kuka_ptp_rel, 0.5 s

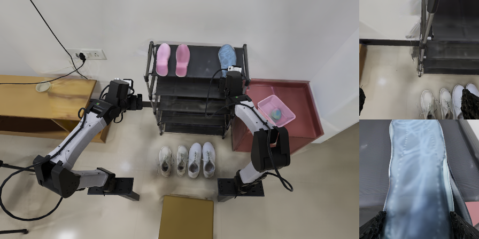R joints 11 92 64 0 15 9, 481 -265 363, 88 -10 -47, -12 -99 -2, 57. L joints -23 75 68 -40 -13 -15, 352 201 388, 70 -6 -71, -6 -100 1, 90. Camera -143 -46 1118, 47 3 -88, 1 -100 -2

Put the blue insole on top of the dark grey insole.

R: PTP_REL {A1 -0.03, A2 0.29, A3 0.28, A4 -0.16, A5 0.04, A6 -0.06}
R: GRIP(89.5)
L: GRIP(89.6)
